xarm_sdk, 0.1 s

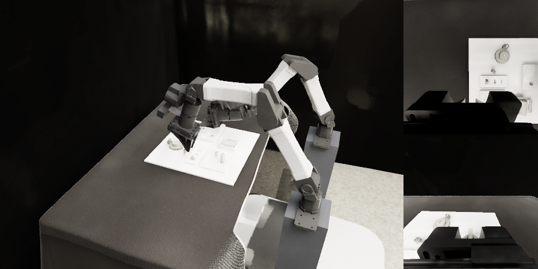R 503 -17 72, 96 1 -27, 1 -100 2, 9. L 452 235 123, 31 -2 -95, -1 -100 1, 26. Camera 22 1153 819, 33 -78 -53, -92 -39 0
right.set_servo_cartesian([502.8, -16.6, 72.4, 176.3, -74.4, 4.2])
right.set_gripper_position(107)
left.set_servo_cartesian([452.3, 234.8, 123.0, 179.3, -18.0, -0.4])
left.set_gripper_position(304)

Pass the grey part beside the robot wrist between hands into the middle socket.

right.set_servo_cartesian([473.2, 11.1, 83.1, 178.3, -75.6, 0.9])
right.set_gripper_position(0)
left.set_servo_cartesian([453.2, 191.7, 126.2, 179.5, -21.1, -0.1])
left.set_gripper_position(307)
